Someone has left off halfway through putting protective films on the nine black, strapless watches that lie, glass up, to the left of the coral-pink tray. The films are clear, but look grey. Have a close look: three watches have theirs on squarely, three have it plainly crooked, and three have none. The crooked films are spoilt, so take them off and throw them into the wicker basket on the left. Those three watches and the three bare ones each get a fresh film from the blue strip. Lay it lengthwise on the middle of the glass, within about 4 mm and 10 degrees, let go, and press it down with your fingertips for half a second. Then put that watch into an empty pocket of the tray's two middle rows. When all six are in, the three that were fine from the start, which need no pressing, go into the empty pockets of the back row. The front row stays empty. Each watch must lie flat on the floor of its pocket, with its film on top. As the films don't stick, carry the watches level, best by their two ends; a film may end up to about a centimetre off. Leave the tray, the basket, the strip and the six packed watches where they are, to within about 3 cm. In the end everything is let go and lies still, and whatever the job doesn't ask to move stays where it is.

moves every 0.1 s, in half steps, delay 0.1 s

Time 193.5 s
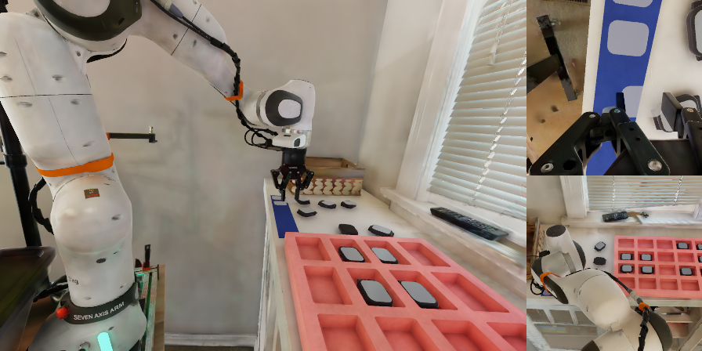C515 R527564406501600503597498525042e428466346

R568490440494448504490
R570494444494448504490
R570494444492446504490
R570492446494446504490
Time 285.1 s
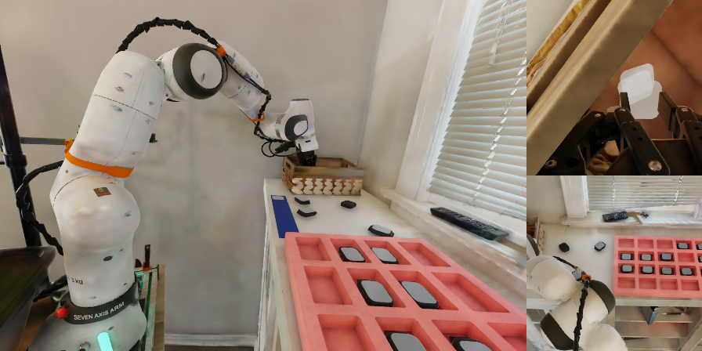C515 R555564476525593528561463569041e453481379

R506478508500506496514
R504482508500504498505
R504486508
R506492506
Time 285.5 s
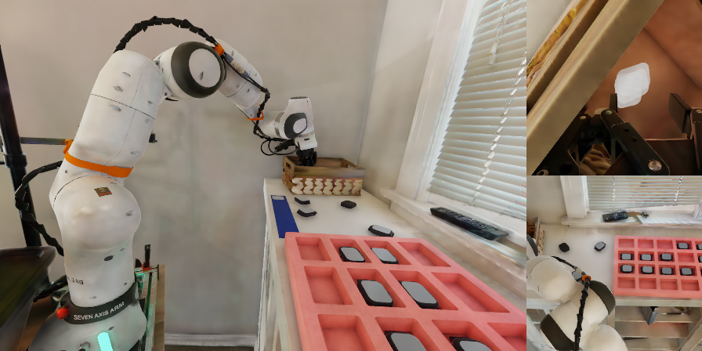C515 R555562477527592527562461568055e452481378

R506498502
R504502502
R502504502
R502504502
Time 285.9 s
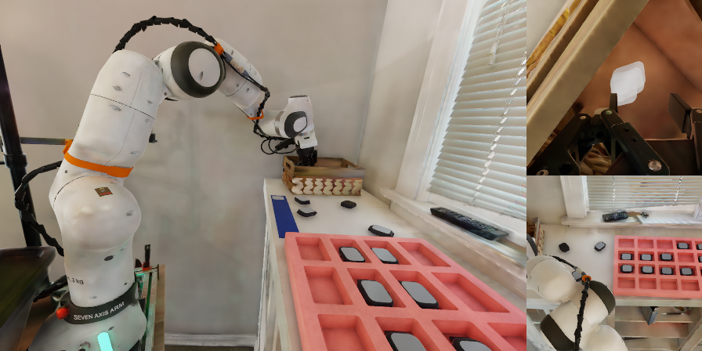C515 R555561477528592528562461568055e452481378

R502504502
R502504502
R502504502
R502504502
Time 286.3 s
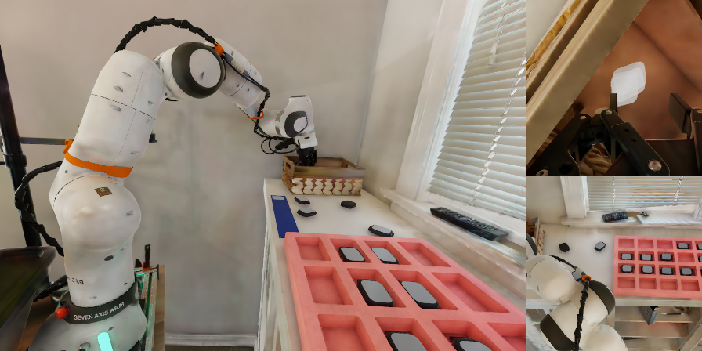C515 R555561477527592527563462568055e452481379

hold
hold
hold
hold
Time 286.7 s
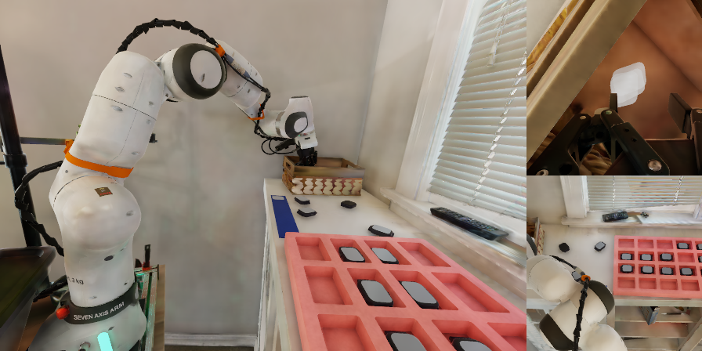C515 R556562477527592527563462568055e453481379

R500478500
R500460498
R500422498
R498392496
R489366484500506502500
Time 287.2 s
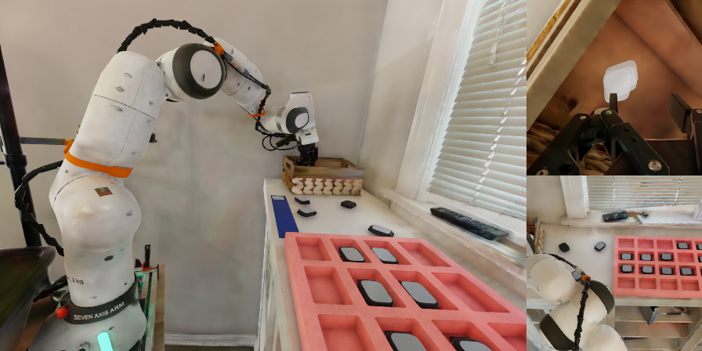C515 R556554478527592527562462568055e452481378

R479352473498512504500
R461384453496518506500
R446422438494520506500
R436456430494520508500
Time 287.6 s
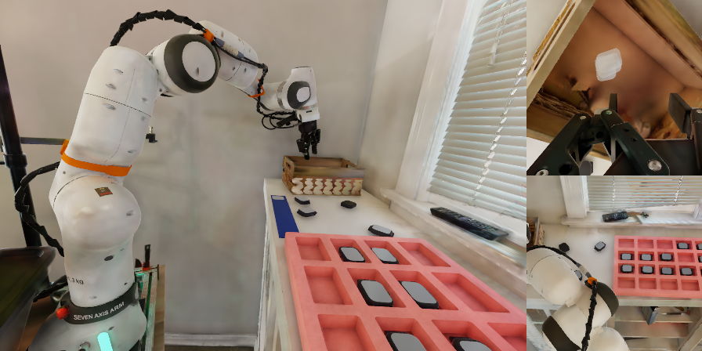C515 R553535473527593523568465564055e449478375

R444482442496514506500
R438498436496514506500
R430506426496516506500
R421508415496518508500
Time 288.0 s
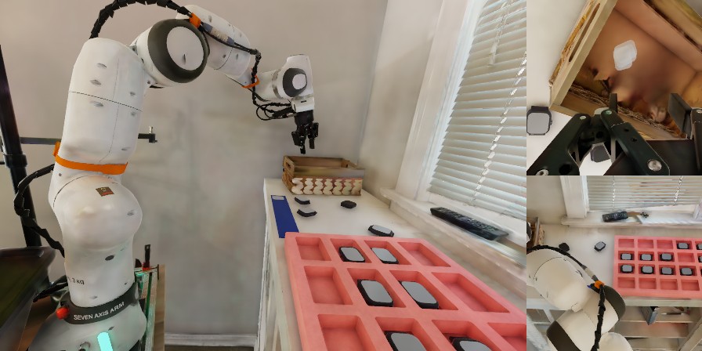C515 R547532466526595518574469559055e444474370

R428506428498514506500
R424504426498514506500
R420504421498514508500
R415506415498516508500
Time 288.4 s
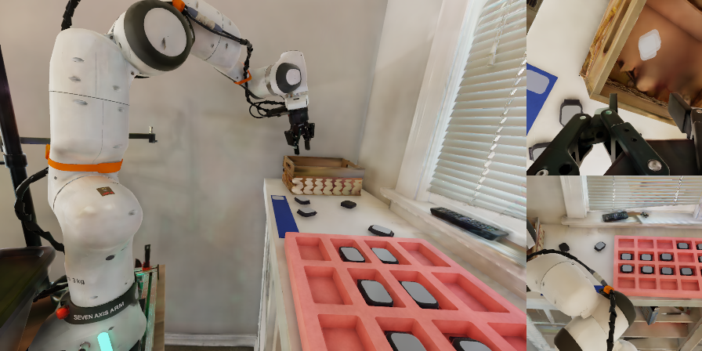C515 R539532456524596514580473554055e438470363

R426506430498512506500
R424512430498514506500
R420520427498514506500
R416524421498516508500
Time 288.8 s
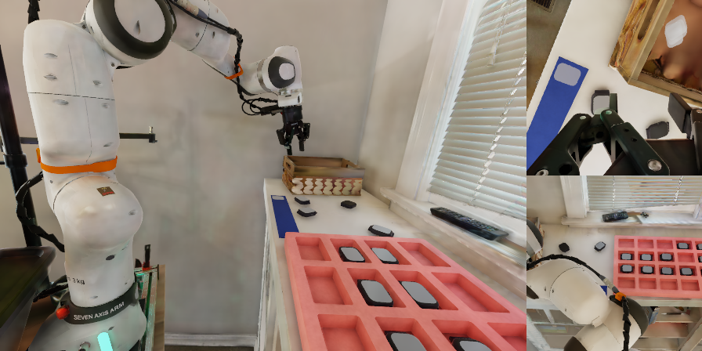C515 R531532447521597510585477547055e432467356

R428522436500512506500
R438542448500512506500
R447564458500514506500
R453586462500516506500
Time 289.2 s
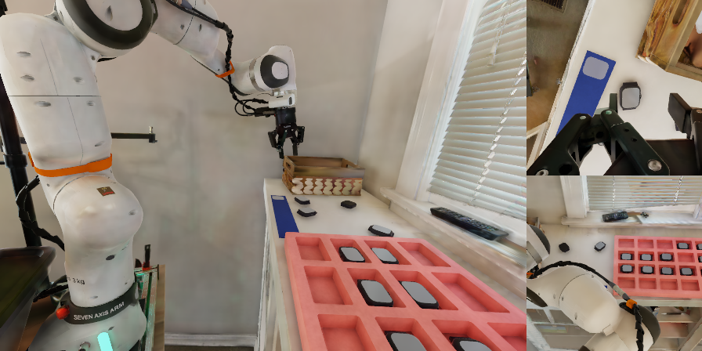C515 R525535439518598507589481542055e428466351

R465570475502512504500
R476574485502512502500
R484578491504514502500
R490588496504516502500
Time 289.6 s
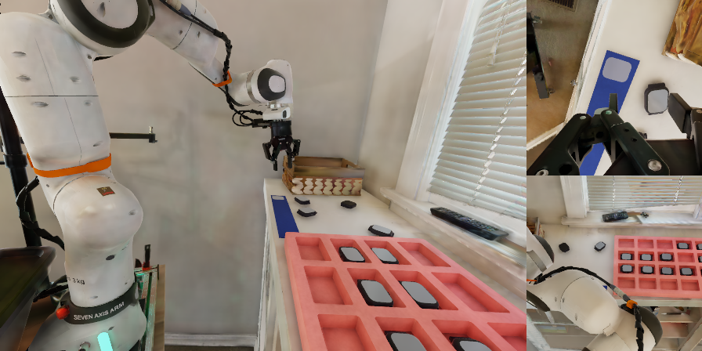C515 R520548435513599503593487535055e428466350

R494576500504514502500
R496576504504516504500
R496568506504516504500
R496562508504516506500
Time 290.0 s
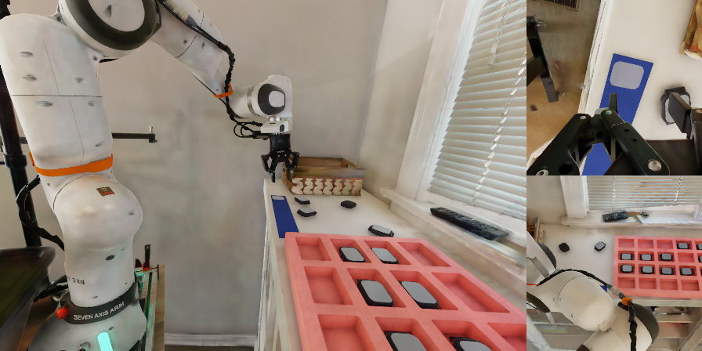C515 R520559434511599500596489527055e430466352

R494548508506514504500
R494542510508514506500
R492536512508516506500
R492534512508516508500
